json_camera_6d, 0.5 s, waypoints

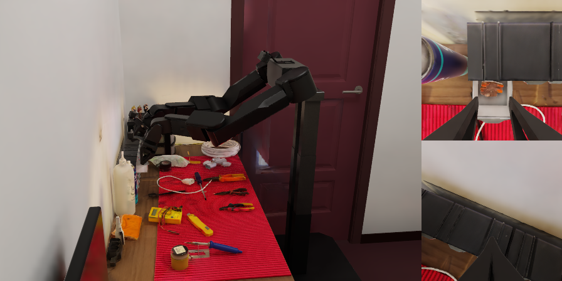R -363 -5 1938, -67 74 0, -47 -42 78, 0. L -297 87 1815, -41 88 26, -11 -33 94, 37. Camera 862, 0 -94 -34
{"right": {"position": [-0.363, -0.005, 1.938], "rotation": [-0.576, -0.519, -0.632, -0.472, -0.420, 0.775], "gripper": 0.000}, "left": {"position": [-0.297, 0.087, 1.815], "rotation": [-0.906, -0.352, -0.235, -0.114, -0.330, 0.937], "gripper": 0.037}}

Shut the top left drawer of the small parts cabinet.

{"right": {"position": [-0.363, -0.004, 1.938], "rotation": [-0.576, -0.524, -0.628, -0.466, -0.420, 0.778], "gripper": 0.000}, "left": {"position": [-0.266, 0.065, 1.809], "rotation": [-0.787, -0.611, 0.086, 0.081, 0.036, 0.996], "gripper": 0.000}}
